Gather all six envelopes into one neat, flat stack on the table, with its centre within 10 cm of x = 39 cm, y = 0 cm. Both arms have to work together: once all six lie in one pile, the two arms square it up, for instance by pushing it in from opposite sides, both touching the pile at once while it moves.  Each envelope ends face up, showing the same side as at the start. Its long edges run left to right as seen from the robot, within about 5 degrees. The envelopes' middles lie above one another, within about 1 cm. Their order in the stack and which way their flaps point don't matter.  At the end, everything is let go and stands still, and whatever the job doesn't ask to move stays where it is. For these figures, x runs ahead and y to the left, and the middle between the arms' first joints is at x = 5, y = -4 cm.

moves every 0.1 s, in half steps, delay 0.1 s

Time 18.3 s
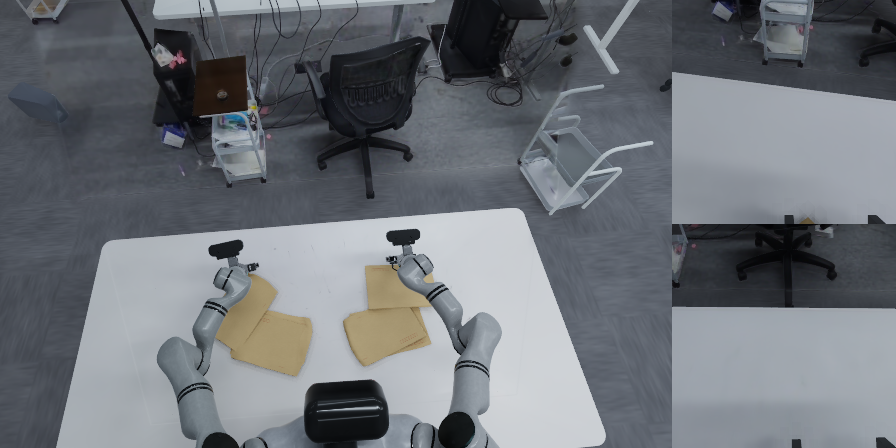C561 R554798381502587549600495505064e578721295 L419798372486587548597502525065e416721282

R499518522503510508500 L493518522506498498500
R497514518502508506500 L497514518506498498500
R495508514502504506500 L501508512
R495510508 L502510504
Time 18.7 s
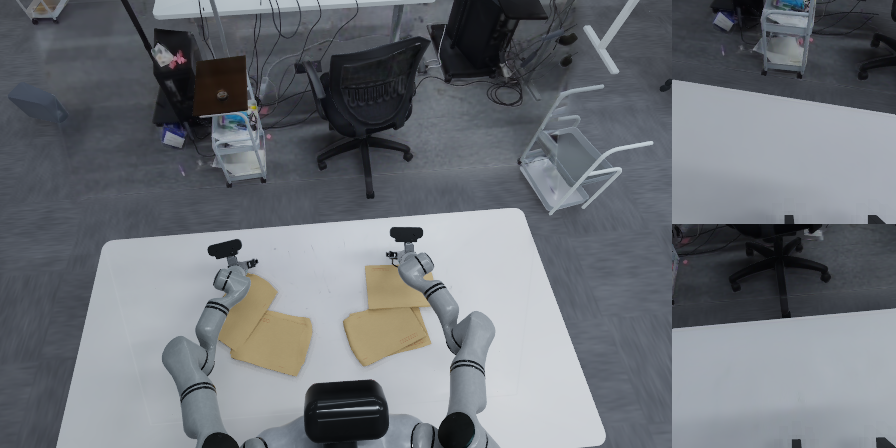C561 R555801385501587550600499499064e575722296 L418801375486585551596500527065e418722283

R498514502 L502512502
R496518498 L502514502
R496518500 L502516502
R498516500 L502514502
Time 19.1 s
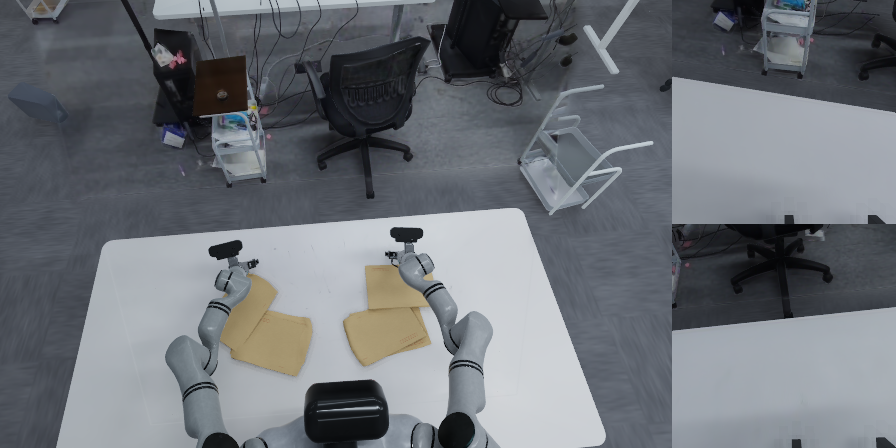C561 R555804385501586550600500499064e574723296 L417804376486585551596500527065e419722283

R496508500 L502508500
R496504500
hold
hold
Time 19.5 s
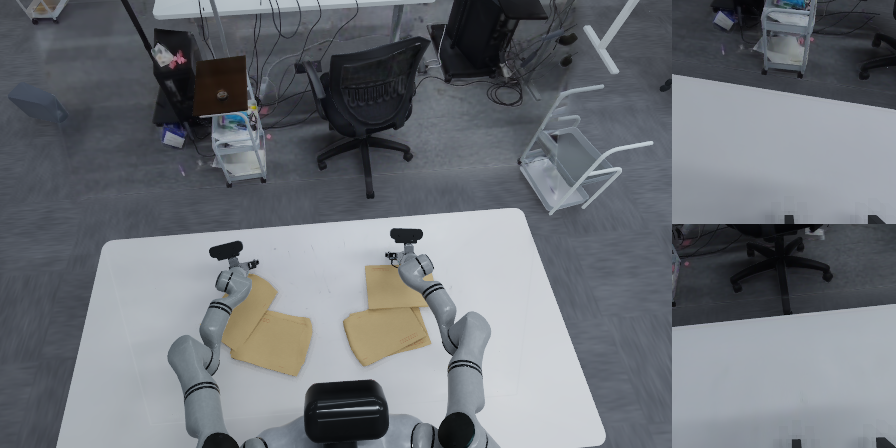C561 R555805385501586550600500499064e574723296 L418805376486585551596500527065e420723283

R496502500
hold
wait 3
R498510498 L498510502502500500500
R498518496496500500500 L496520504504500500500
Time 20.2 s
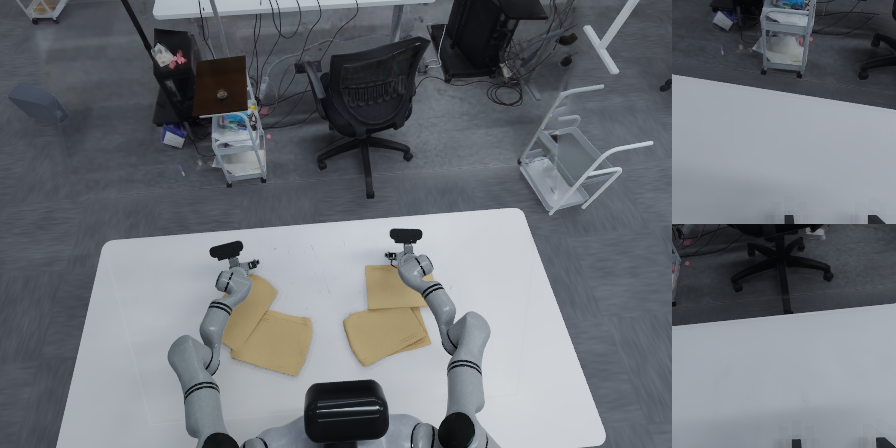C561 R554805385500586551600500499064e573723296 L418805376486584552596500526065e420723283

R499524492 L498524498
R494520494 L503526490498500500500
R493516488498498500500 L511518485492500499500
R499514480496498500500 L517512481490502497500
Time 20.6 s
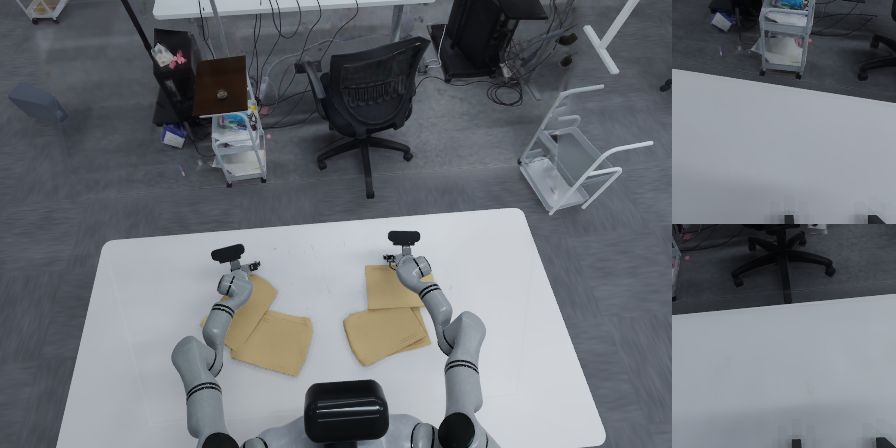C561 R554809384500587549600500500064e572724295 L418810375486585550596500527065e422724283

R498508474 L525504480490504497500
R498504472496498500500 L526504474490504497500
R500502466498496500500 L530500468494504498500
R500502462498496500500 L531500462498504500500
